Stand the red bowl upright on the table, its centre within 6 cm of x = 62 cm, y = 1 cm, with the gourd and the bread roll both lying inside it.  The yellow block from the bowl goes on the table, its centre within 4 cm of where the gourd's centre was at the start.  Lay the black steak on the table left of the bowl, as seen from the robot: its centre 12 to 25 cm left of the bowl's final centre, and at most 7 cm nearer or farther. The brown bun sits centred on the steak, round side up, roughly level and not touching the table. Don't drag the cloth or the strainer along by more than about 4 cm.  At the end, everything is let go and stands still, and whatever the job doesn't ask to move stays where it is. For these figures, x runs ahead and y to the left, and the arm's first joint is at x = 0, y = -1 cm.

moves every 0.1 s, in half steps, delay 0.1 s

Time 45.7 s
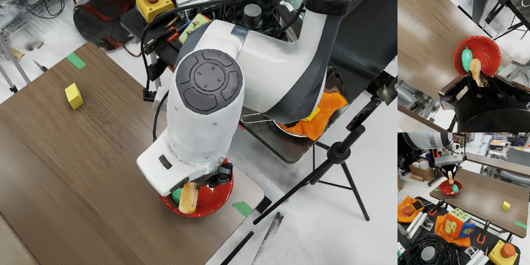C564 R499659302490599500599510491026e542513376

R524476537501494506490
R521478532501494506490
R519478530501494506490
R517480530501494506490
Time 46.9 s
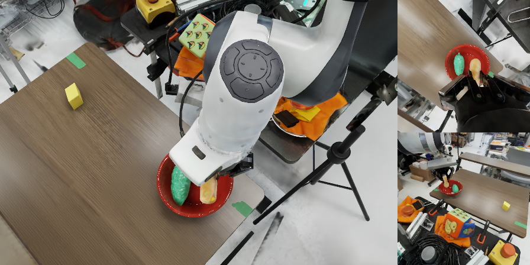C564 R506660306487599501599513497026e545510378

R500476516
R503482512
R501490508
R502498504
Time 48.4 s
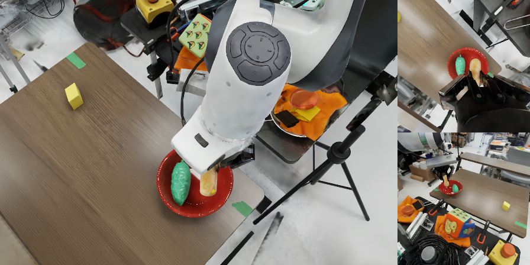C564 R506657308486599500599514497026e546508381

R498502498
hold
hold
hold
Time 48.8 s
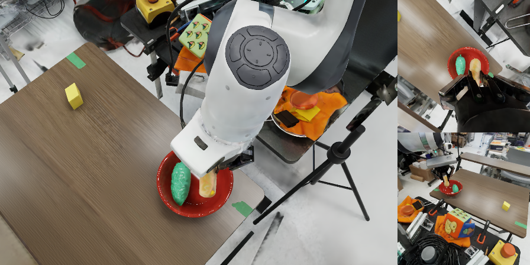C564 R506657308486599501599514497026e546509380

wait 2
R496522498498504498490
R490546495498508498490
R489562491498508498490
R490570485496506498490
R498570486496504498490
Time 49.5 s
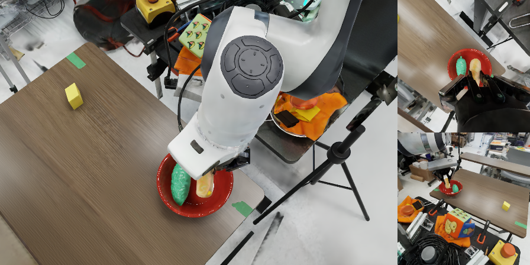C564 R504663309485599503599515495026e545512377

R505568490494504497490
R507546491494504497490
R507528491494504497490
R505512489494504497490
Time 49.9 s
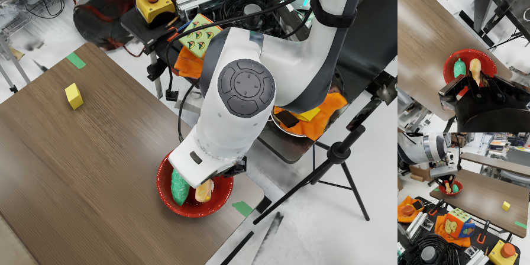C564 R504671309485599504599515495026e544516372

R506502487492504497490
R505500489492502497514
R507500491494502497514
R505502494496502498514
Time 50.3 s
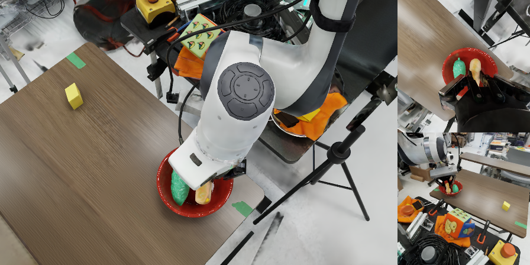C564 R504671308486599502599515494034e544517371

R504502498496500498506
hold
R500502504
R499502506
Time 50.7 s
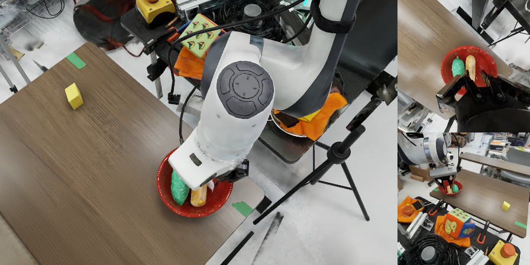C564 R505671307486599500599514492040e543517371

R501500506
R504500504
R504498504
hold
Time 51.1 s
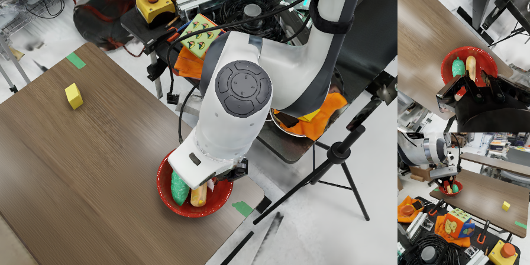C564 R505672308487599500599513493040e543517371

R502470502
R504442500
R506426499506514505500
R510418503511526507500
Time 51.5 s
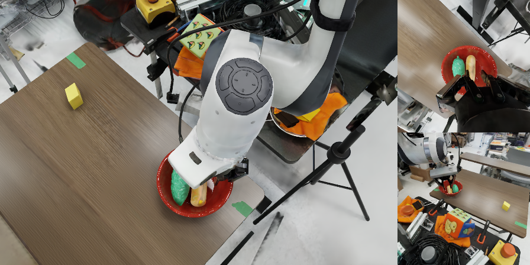C564 R504669307486599500599513493040e545516372

R517426496515540512500
R522438482516548516500
R522456466516552520500
R517472458517554524500
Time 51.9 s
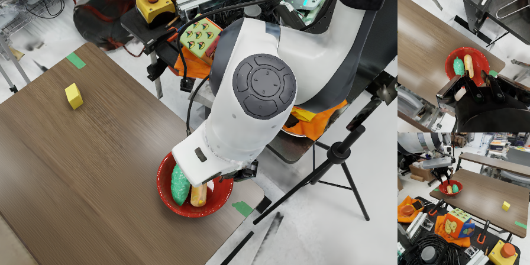C564 R509660305484598509595518474040e550513375

R509486451517554528500
R502500446517554530500
R491506457513538526500
R488510458511534527500
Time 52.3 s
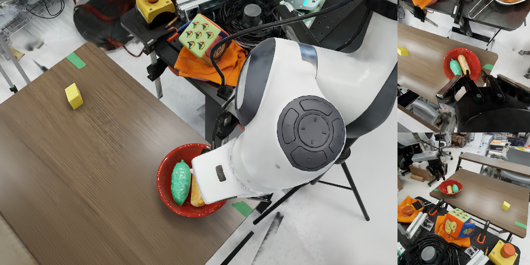C564 R514658300480596519585527454040e557516371

R488510464511534527500
R490506465511534527500
R489502469510526523500
R489500471508522521500
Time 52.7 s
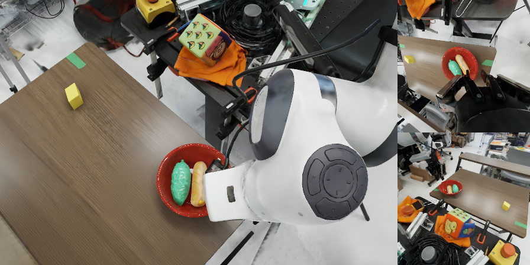C564 R515660296475593526575535444040e560521366

R489498475508522519500
R490496477506522519500
R493496475506522521500
R497498473506524521500
